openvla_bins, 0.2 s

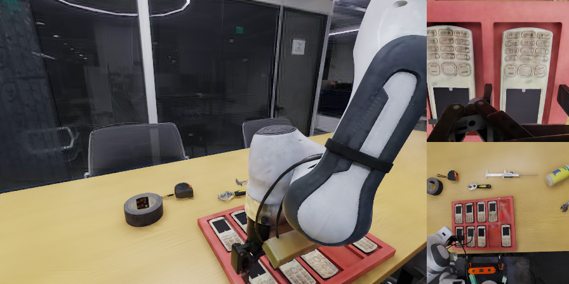R 107 303 479, 0 95 31, -91 13 -40, 73. Camera 473, 0 -95 -31

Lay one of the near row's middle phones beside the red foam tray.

150 114 134 128 128 128 224
